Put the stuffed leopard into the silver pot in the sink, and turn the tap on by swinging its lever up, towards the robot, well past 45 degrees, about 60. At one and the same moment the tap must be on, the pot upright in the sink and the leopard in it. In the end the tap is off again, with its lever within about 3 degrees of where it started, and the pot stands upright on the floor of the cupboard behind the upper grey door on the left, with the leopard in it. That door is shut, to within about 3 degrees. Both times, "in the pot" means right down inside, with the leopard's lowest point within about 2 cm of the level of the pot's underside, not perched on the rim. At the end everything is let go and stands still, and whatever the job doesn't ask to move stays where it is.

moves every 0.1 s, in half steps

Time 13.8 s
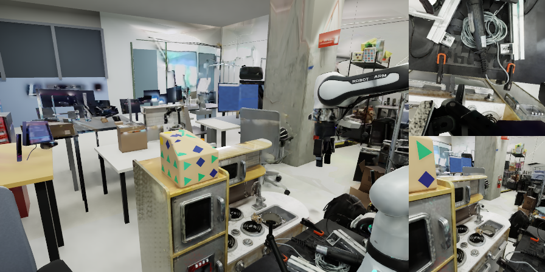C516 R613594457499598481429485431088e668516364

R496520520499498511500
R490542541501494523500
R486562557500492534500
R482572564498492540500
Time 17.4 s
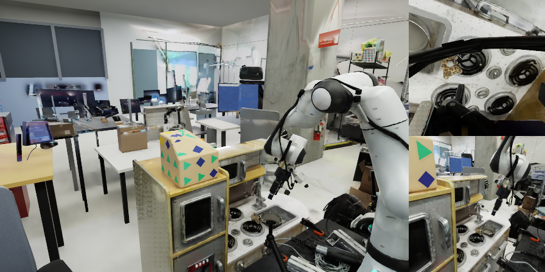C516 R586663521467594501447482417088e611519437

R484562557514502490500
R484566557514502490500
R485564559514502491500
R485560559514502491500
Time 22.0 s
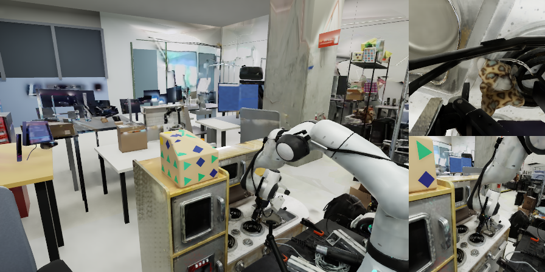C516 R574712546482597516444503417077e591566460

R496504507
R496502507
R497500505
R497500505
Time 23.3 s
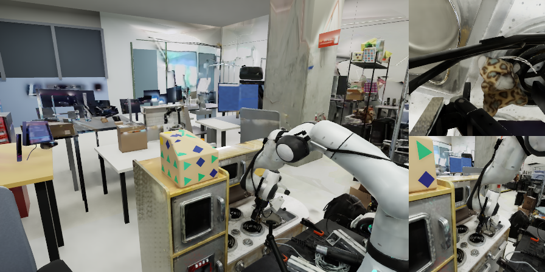C516 R573713547481597517442503418069e591567461

R502498499499500498460
R502498499499498498460
R502498499500498500460
R502500499500500500460
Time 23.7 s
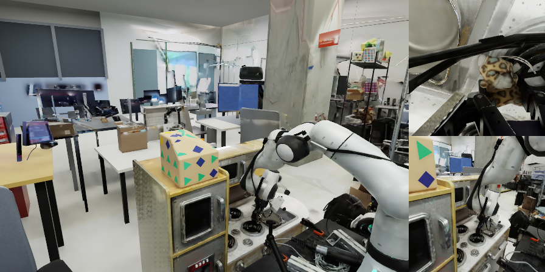C516 R573713547481597517443503418042e591567461

R502500499500500500460
R502500499500500500460
R502500499500500500460
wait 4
R512468498
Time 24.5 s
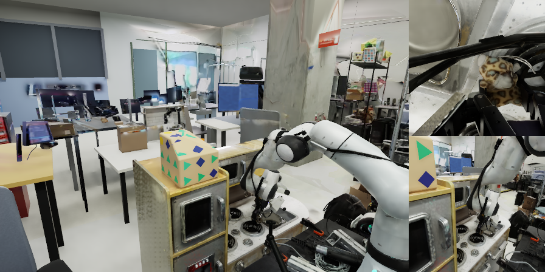C516 R573713548481597517443503418042e591566461

R524436497
R546426507496508499490
R565424514490514501490
R576432514484520503490
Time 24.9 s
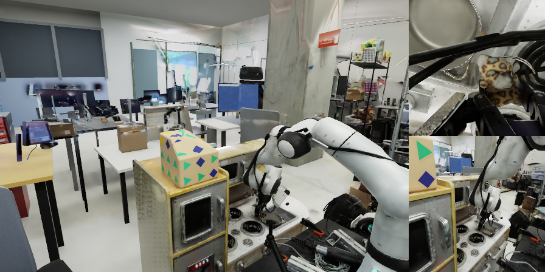C516 R580706552484597518439505421042e593563461

R579458518480524504490
R575478519480526504490
R564494518482524503490
R548500519484520503490
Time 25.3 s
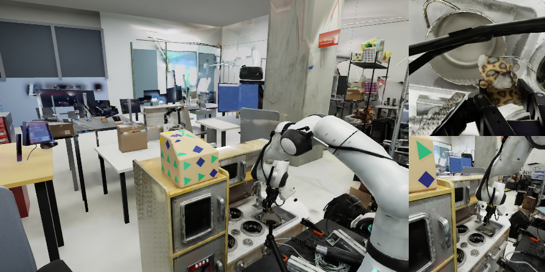C516 R593702556485598513430499429042e597561463

R528502516486516502490
R520506517488512502490
R514510517490510501490
R514512517492510500490
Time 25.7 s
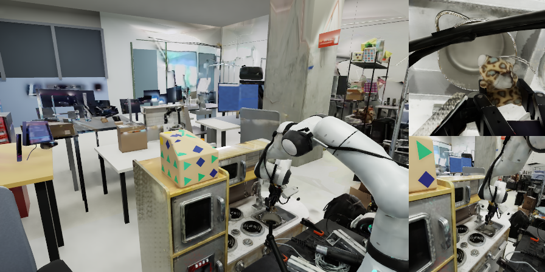C516 R597702558486598510425496434042e599562465

R513510515492508500490
R511508515492506502490
R510506514492506502490
R510506514492506502490
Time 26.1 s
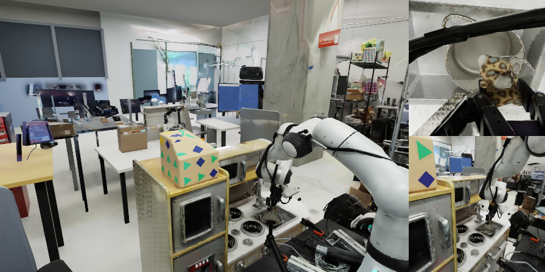C516 R600704560486599509422495437042e600564466

R510506514492506500490
R505504509494504500490
R500504506
R495502504
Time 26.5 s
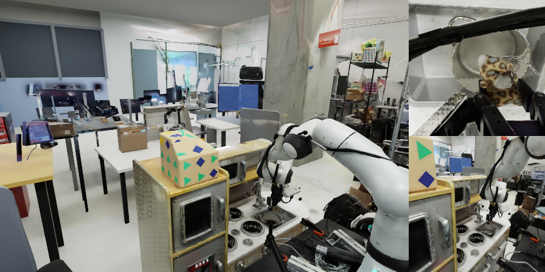C516 R602704562487599509421495439042e601565467

R494502502
R494500502
R494500500
R496500501
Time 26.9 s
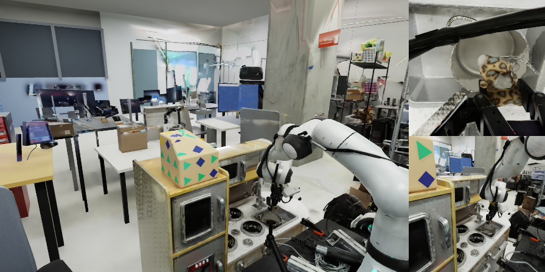C516 R601704562486599508421494439042e601565467

hold
hold
hold
hold
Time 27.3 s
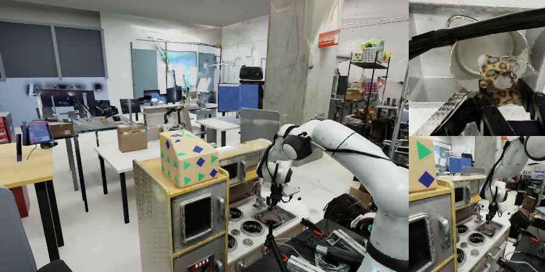C516 R601704562486599507421493439042e601567467

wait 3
R500524500
R500550500
R500576500
R499592502
R497574509
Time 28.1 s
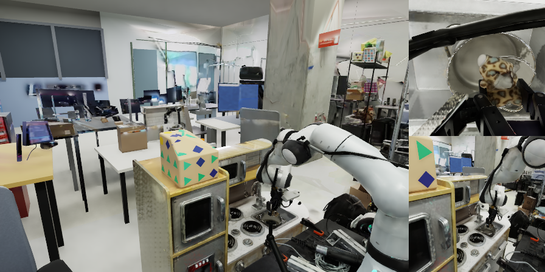C516 R602713560487599504422492438042e601572469

R496568514505502503490
R493558519507502504490
R491552519507502504490
R493546517507502504490
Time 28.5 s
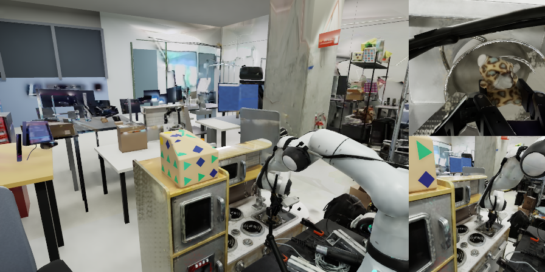C516 R602722560487599504422492438042e603579471

R492540515507502504490
R492534515507504502490
R492528515507504502490
R492526515505504503490
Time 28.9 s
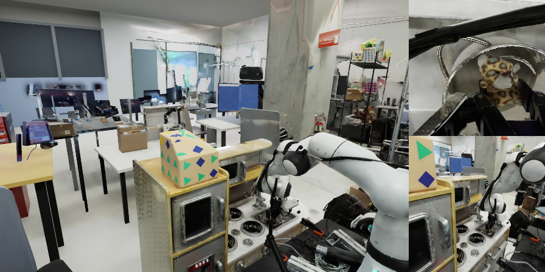C516 R602726560487599504422492438042e603584471

R493524512506502505490
R495524512506502505490
R495522512506502505490
R495516512507502502490
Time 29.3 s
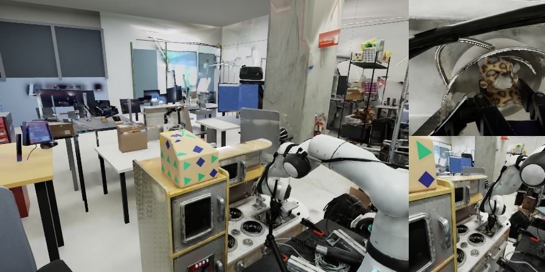C516 R602729561487599504422492439042e604587472

R493510512507502502490
R493506511507502502490
R493504511507502502490
R494504508505502503490
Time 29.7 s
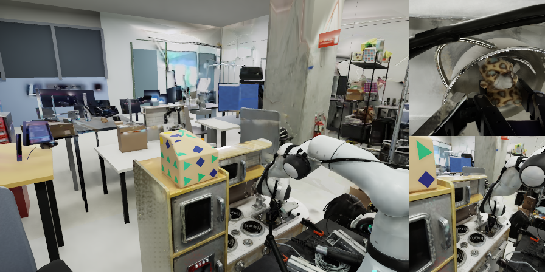C516 R602730561487599504422492438042e604587472

R494504508505502503490
R495504506
R497502505
hold
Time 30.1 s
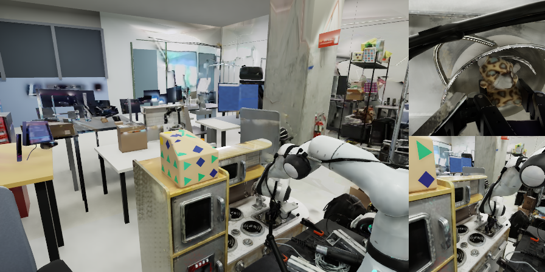C516 R602730562486599506421493439042e605588472

hold
hold
hold
hold
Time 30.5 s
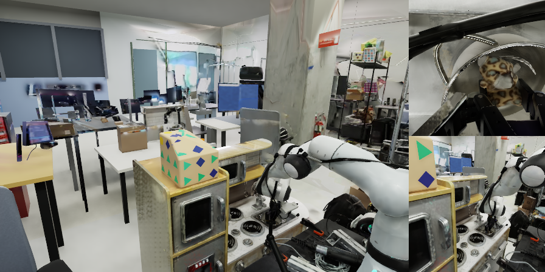C516 R601730562486599507421493439042e605588472

hold
hold
R499500498500500500519
R499500498500500500519
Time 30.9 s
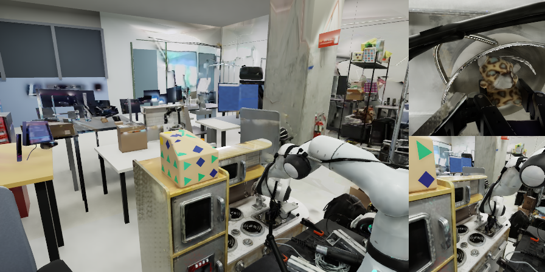C516 R601730562486599507421493439042e605588472

R499500498500500500519
R500500500500500500513
hold
hold
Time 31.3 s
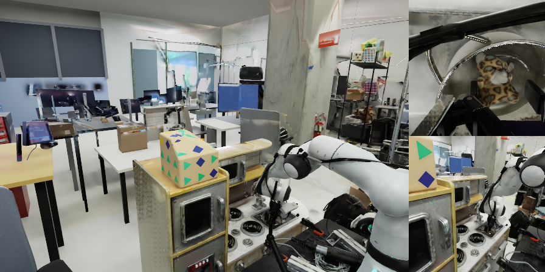C516 R601730562486599507421493439061e605587472

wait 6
R502470499
R502440499
R502400506502502506500
R503364510503504510500
R506362521506510521489
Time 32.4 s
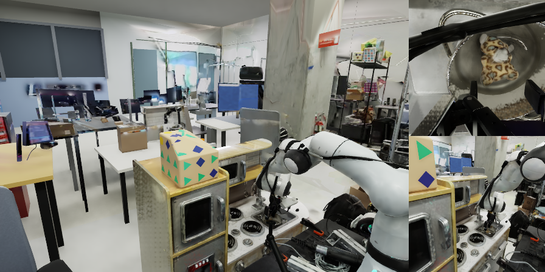C516 R601720567483598511420493440060e606582472

R509374529510514532489
R511400534510516541484
R511420536512516546493
R507434544514514546488
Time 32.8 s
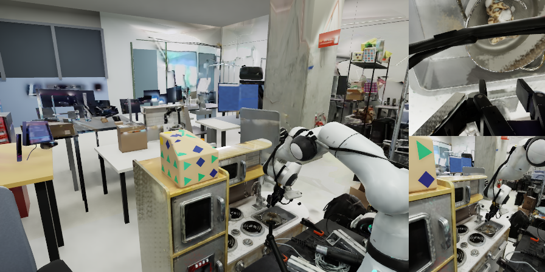C516 R603707576467592520418482446041e614572475

R500438548515512548494
R489444558519510547490
R481448567521506548500
R477458574527504546495
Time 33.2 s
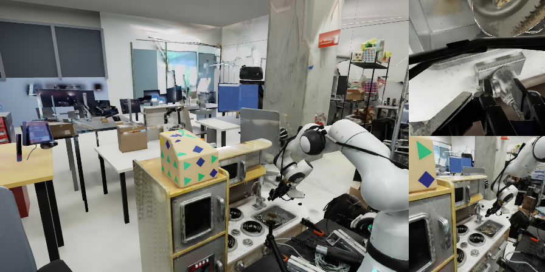C516 R604700585450580532419470449031e626571478

R477470576529500541500
R480486558522498531500
R479500553520496525500
R475506547521496521500
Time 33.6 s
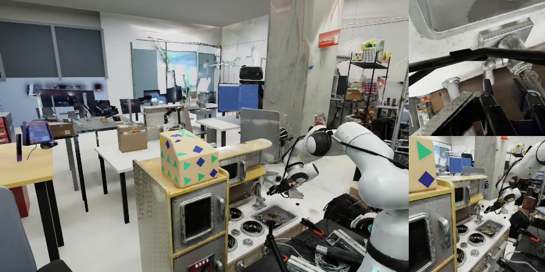C516 R604696594439567542423464447030e635575480

R472506544520496519500
R474506539518496518500
R479506527512496513500
R480504525512496511500
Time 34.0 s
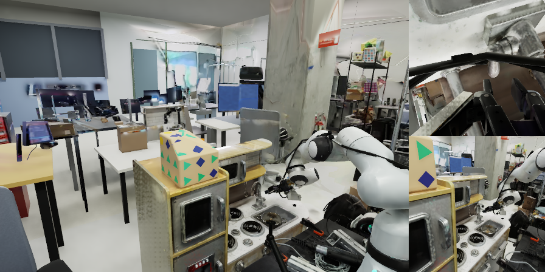C516 R603696599435559548426464444030e637582481

R480504523512496511500
R477502522512496511500
R479504519512496511500
R479504519512494511500
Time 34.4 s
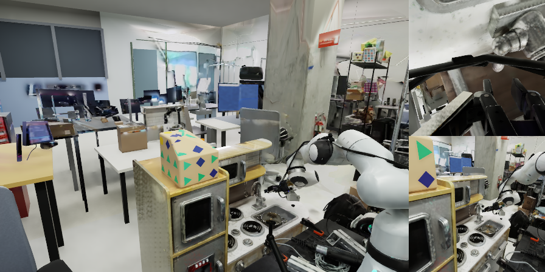C516 R603696602434555551427464442030e638585481

R479504515509494510500
R482504510507494508500
R482502503504496505500
R481502500501496504500
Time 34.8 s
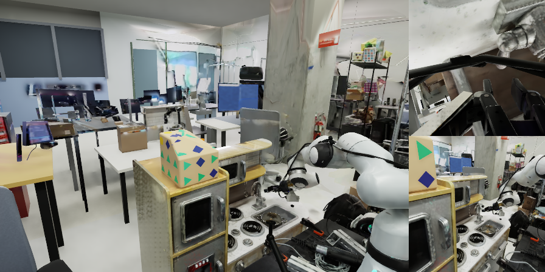C516 R603697605432552552428464441030e640589481

R479502498501496504500
R479502498501496504500
R482504497
R488504495
